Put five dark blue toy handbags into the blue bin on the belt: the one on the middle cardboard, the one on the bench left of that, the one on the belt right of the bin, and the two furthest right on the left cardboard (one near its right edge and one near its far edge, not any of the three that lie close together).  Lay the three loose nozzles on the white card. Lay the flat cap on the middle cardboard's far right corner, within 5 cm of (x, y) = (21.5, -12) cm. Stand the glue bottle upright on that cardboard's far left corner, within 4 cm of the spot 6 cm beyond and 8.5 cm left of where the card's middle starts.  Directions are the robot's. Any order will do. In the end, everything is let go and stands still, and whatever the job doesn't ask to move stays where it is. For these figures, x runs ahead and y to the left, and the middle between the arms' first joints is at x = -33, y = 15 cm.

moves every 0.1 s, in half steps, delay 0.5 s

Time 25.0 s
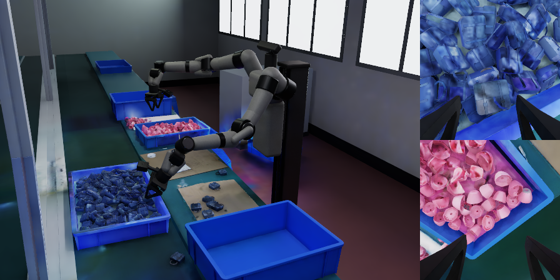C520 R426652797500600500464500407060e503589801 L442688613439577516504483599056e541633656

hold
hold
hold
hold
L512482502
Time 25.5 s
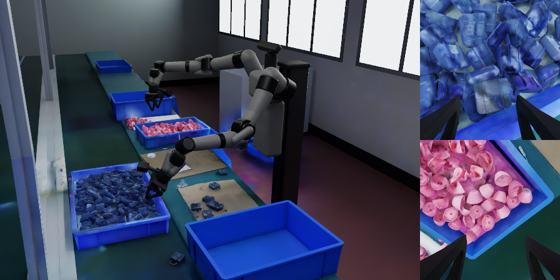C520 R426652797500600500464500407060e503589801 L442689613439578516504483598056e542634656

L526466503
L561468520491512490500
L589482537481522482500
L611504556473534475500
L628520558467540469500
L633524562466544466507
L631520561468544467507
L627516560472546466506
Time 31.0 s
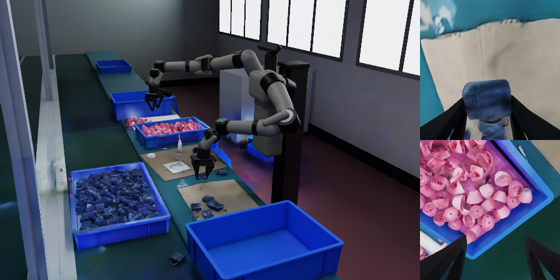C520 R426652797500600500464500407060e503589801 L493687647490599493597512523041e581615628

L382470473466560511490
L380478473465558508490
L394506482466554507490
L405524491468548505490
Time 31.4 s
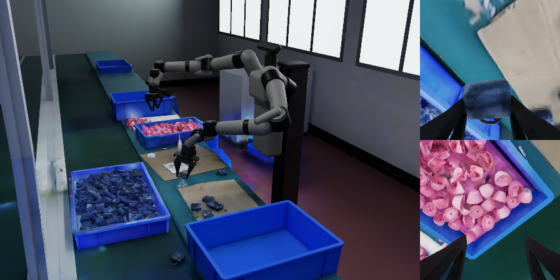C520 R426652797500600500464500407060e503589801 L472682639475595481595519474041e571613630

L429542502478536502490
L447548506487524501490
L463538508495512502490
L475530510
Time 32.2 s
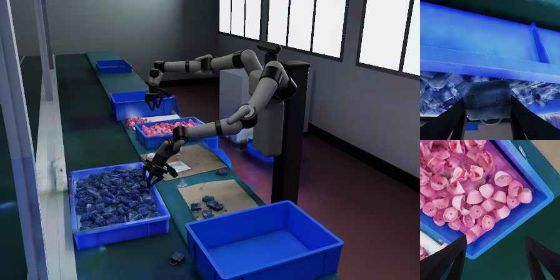C520 R426652797500600500464500407060e503589801 L437687627452581466557499418041e543616647

L497496501
L497496501
L497498503
hold
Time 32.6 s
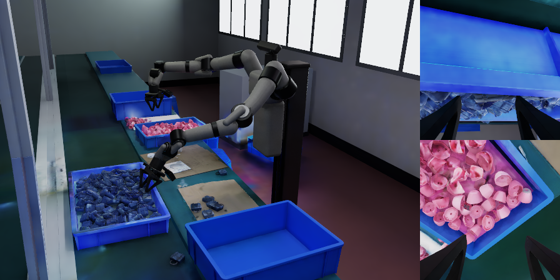C520 R426652797500600500464500407060e503589801 L435691628452581466556499417055e539617652

hold
hold
hold
hold
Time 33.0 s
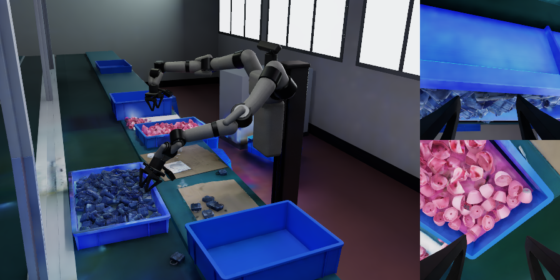C520 R426652797500600500464500407060e503589801 L435690628452581467556499417056e539616652

L510482508
L522464515
L552462528500502494500
L581470530500502487500
L602486546503506480500
L613498559505508476500
L619506565505510476505
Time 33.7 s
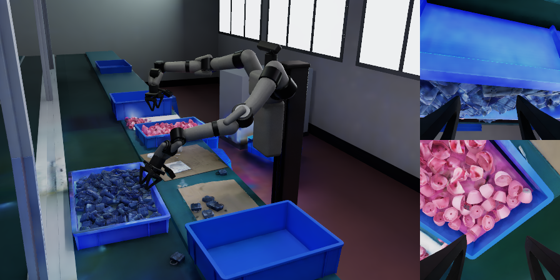C520 R426652797500600500464500407060e503589801 L435689630451581468556501417056e539616651

L620510568505510476505
L618512567507510475505
L615510570507510475500
L614508572506510477500
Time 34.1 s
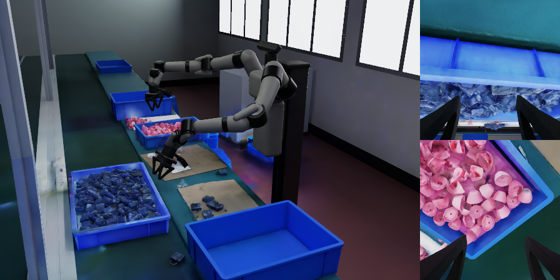C520 R426652797500600500464500407060e503589801 L448682641456586473552500414056e552613640

L615508575508510477500
L616508573509510476500
L615508570508512477500
L605508568509510480500
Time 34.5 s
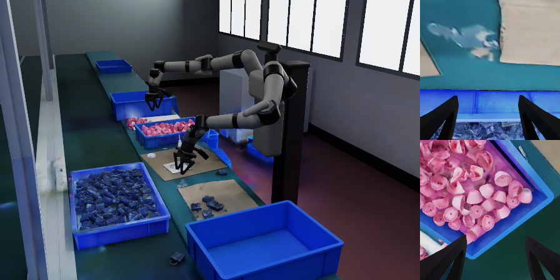C520 R426652797500600500464500407060e503589801 L474684659471594483542496409061e564607633

L598510564509508480500
L581512551506508483500
L575518545507508486500
L555522531504502489500
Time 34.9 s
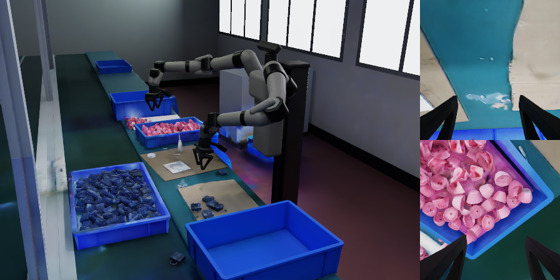C520 R426652797500600500464500407060e503589801 L497686676485599491532497405062e570604631

L541524522503500492500
L522516510
L514506507
L508502503
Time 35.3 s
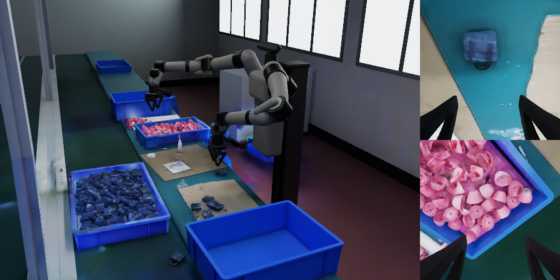C520 R426652797500600500464500407060e503589801 L514687688495600498525500403062e573603630

L508502503
L508502503
L508502503
L506504500
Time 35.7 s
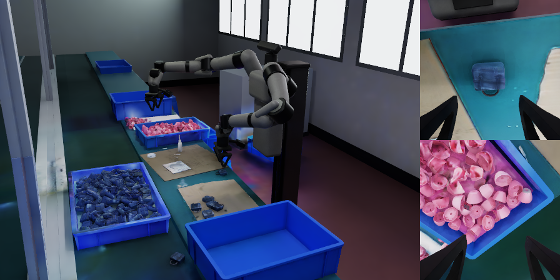C520 R426652797500600500464500407060e503589801 L520690692499600500524500403062e575605630

L506504500
hold
hold
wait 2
L501516498500494500500
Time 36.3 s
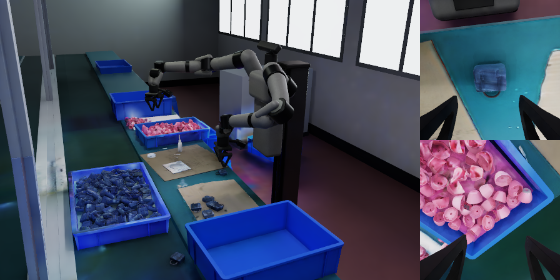C520 R426652797500600500464500407060e503589801 L520690692499600501524501403062e575606630

L501534498500490500500
L504546501501488498500
L502550501501488498500
L498538506502494501500
L499526508
L497512508504500501460
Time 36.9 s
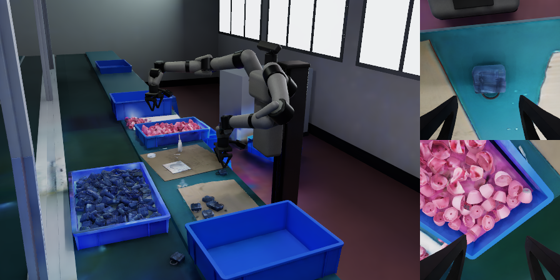C520 R426652797500600500464500407060e503589801 L520692692499600500526500404062e575607630

L496504505504500501460
L497502503502500501474
L497502501502500501483
L497502501502500501483
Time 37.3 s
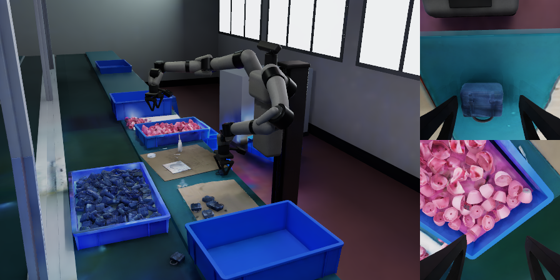C520 R426652797500600500464500407060e503589801 L521700691500600498532498405062e575611631

L497502501502500501483
hold
hold
hold
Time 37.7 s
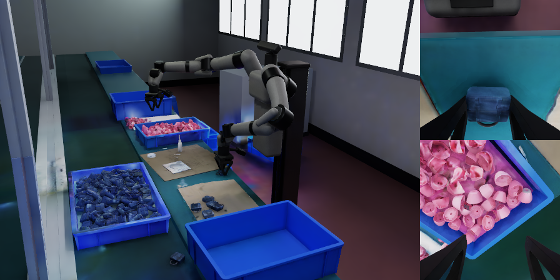C520 R426652797500600500464500407060e503589801 L521701691500600499532499405040e575612631

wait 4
L494484498
L491468497
L469448486499500504490
L443434470495500509490
L410440450490500516490
L394452442489500519490
L382464437490498522490
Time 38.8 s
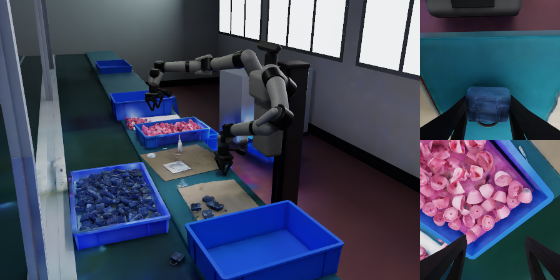C520 R426652797500600500464500407060e503589801 L521701692500600501533500406040e575611631

L379464447491500524490
L379466447491500524490
L379466447492500523490
L376464448494500523490
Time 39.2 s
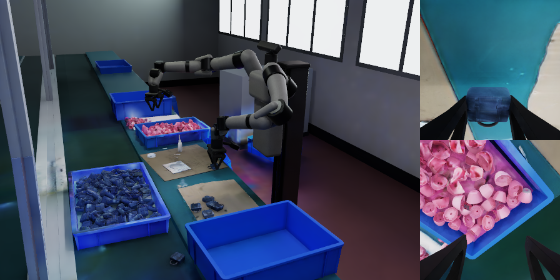C520 R426652797500600500464500407060e503589801 L509691685494600497533499406040e573607630

L376464448493500525490
L378464449491500524490
L379464451492500523490
L378470455494500523490
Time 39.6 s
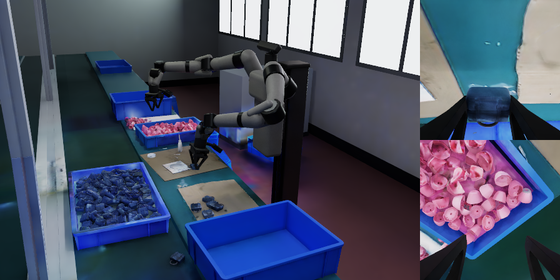C520 R426652797500600500464500407060e503589801 L488686674481598491535498406040e567607632

L376476454494500523490
L392506462495500519490
L407528474495502519490
L431544491497502514490
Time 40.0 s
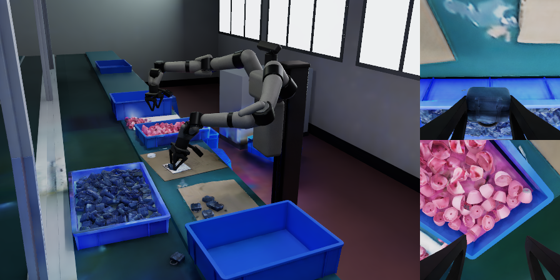C520 R426652797500600500464500407060e503589801 L461680659464592484537498407040e557609637

L451552499501500509490
L468544505
L478532509
L484512509502502501518
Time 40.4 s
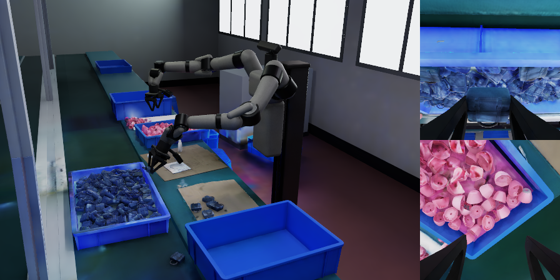C520 R426652797500600500464500407060e503589801 L438679647450584478538498407040e545613645

L490498511502502501518
L493492506501500503514
L496492500
L496492500
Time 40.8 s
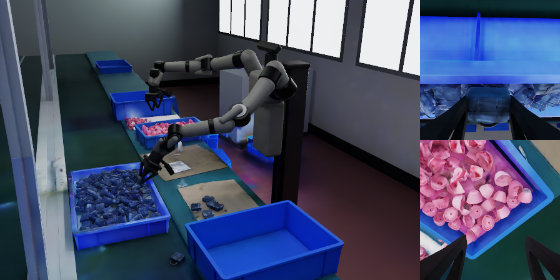C520 R426652797500600500464500407060e503589801 L430689644446581477538498407040e536616655

L496492499
L497494501
hold
hold
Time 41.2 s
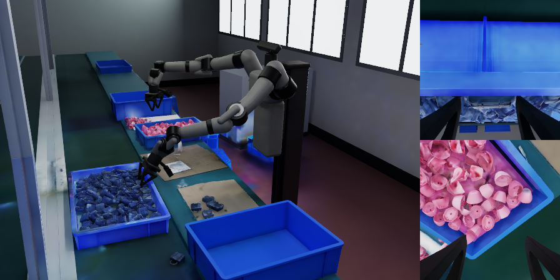C520 R426652797500600500464500407060e503589801 L428691645446581478537499407055e534617658

hold
hold
hold
hold
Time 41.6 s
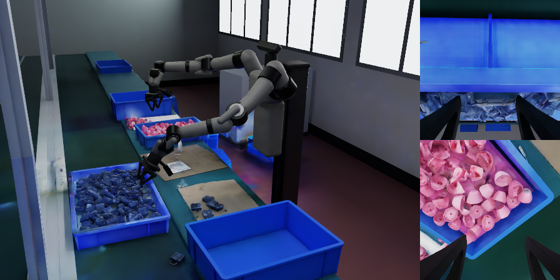C520 R426652797500600500464500407060e503589801 L428690646445581478537500407055e534617658

L510484508
L517466517
L530462541516494497500
L541466558530486494500
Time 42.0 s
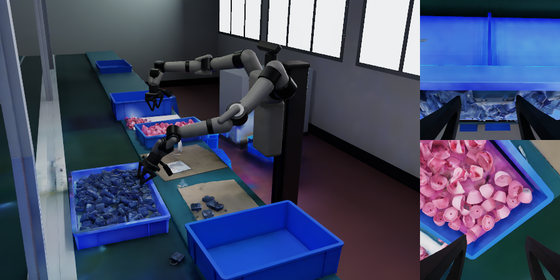C520 R426652797500600500464500407060e503589801 L428690646445581478537500407055e535617657

L545480587546480491500
L550500606556474487500
L549510616560472482500
L546508619561472480500
L543506620560470477500
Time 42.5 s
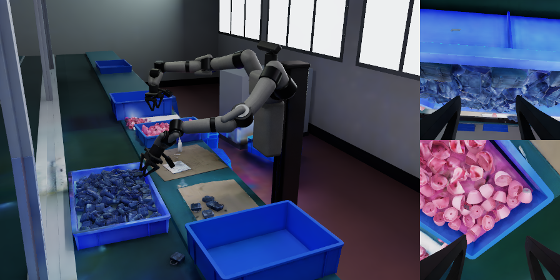C520 R426652797500600500464500407060e503589801 L431682653446582483540508409055e540617651

L545508621557470474500
L544506623555472471500
L543504627555472471500
L541498632557474468500
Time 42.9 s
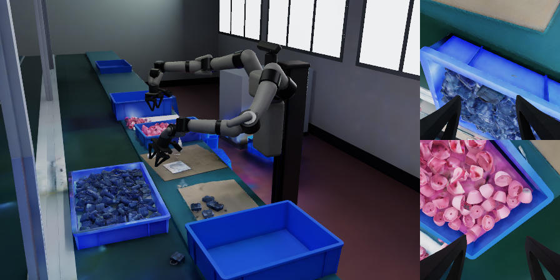C520 R426652797500600500464500407060e503589801 L439680673454589505555533423055e546622646

L543500633556474465500
L543500631554476462500
L543498633553478460500
L541500626546482462500
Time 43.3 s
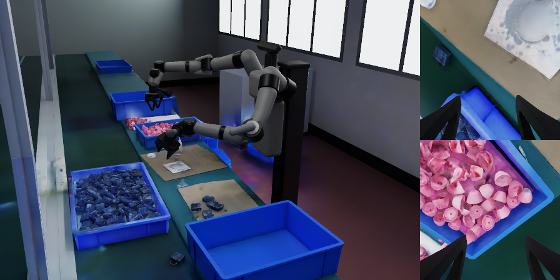C520 R426652797500600500464500407060e503589801 L449680700467587536579546460055e550633649

L536498616543486465500
L526508591536488471500
L519520571529490472500
L507530545518492481500
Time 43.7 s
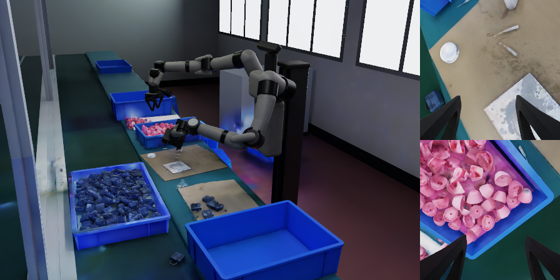C520 R426652797500600500464500407060e503589801 L456679722476577560593536491055e552643656

L499530532510494491500
L495512519
L496502511
L496500505
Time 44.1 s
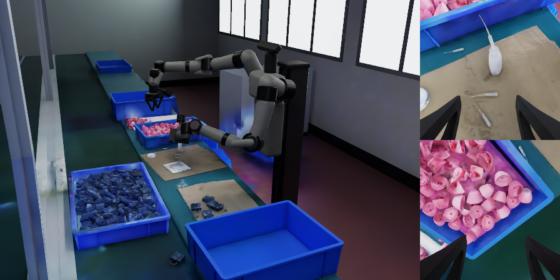C520 R426652797500600500464500407060e503589801 L464680745488559580599508509055e553653668

L497500503
L497502503
L497502503
hold
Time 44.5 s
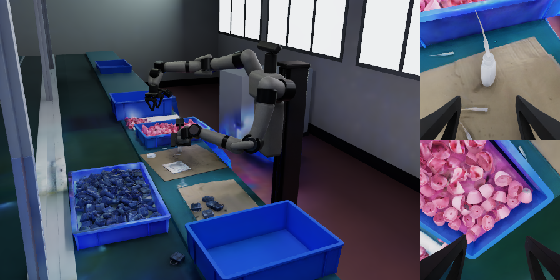C520 R426652797500600500464500407060e503589801 L465685750490555583599500512055e553655673

hold
hold
hold
hold
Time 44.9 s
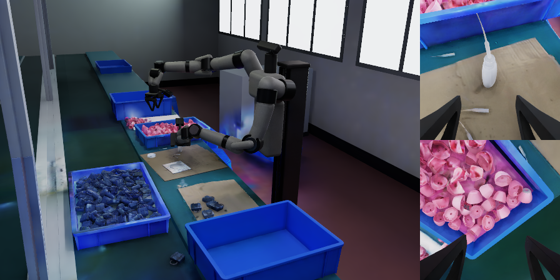C520 R426652797500600500464500407060e503589801 L464684750490555583599500512055e553655673

hold
L500510517
L497520531
L498530551
L494534557
L494530556
L493524548
L492516533
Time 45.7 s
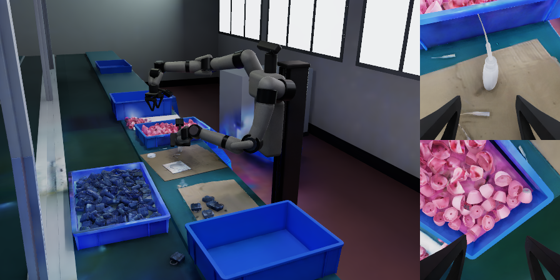C520 R426652797500600500464500407060e503589801 L464686753489554583599500513055e552655675

L495510524
L498504512499500502460
L499502504499500502460
L498500499500500500468
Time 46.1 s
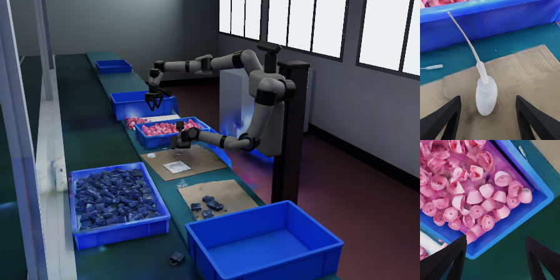C520 R426652797500600500464500407060e503589801 L464693763490554583599500512055e550656682

L499500497500500500487
L499500497500500500488
L499500497498500499489
L499500497498500499489
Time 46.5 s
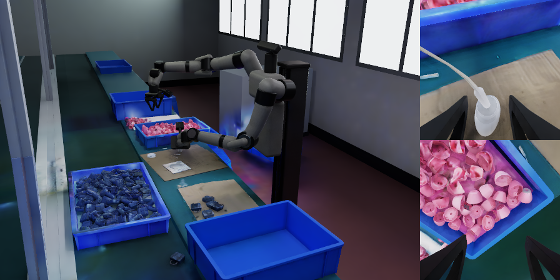C520 R426652797500600500464500407060e503589801 L463695768489554583599500512032e548655686

hold
hold
hold
hold
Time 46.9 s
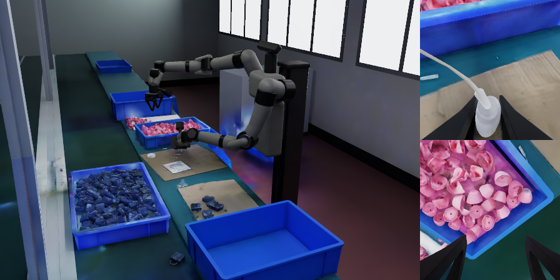C520 R426652797500600500464500407060e503589801 L463695768489554583599501512021e548655686

L500486494
L499470487
L496458458
L496462430500498500490
L491480392498492499490
L491492373498492499490
L493500363499492497490
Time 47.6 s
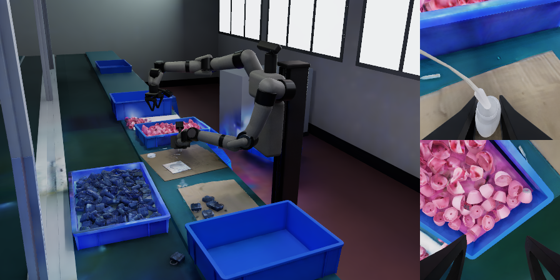C520 R426652797500600500464500407060e503589801 L463694768489554583599500513021e548655686

L494500366500494500490
L493498369500494500490
L491496369500492500490
L491494369500492500490
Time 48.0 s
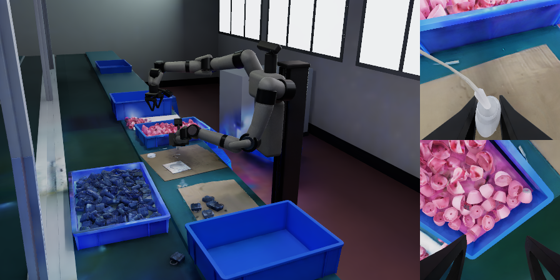C520 R426652797500600500464500407060e503589801 L461687752486554583599501516021e552655677

L493494369499494502490
L492500382499494502490
L493508391500494500490
L497520416
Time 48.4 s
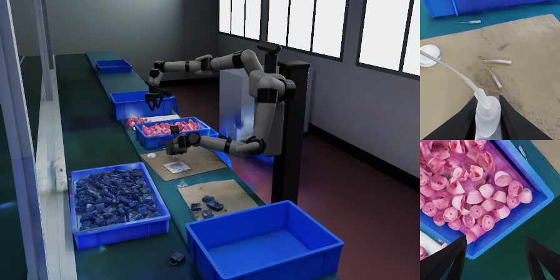C520 R426652797500600500464500407060e503589801 L459687725481554582597500522021e557655665

L495524432501498498490
L497528463
L498526482
L498514499
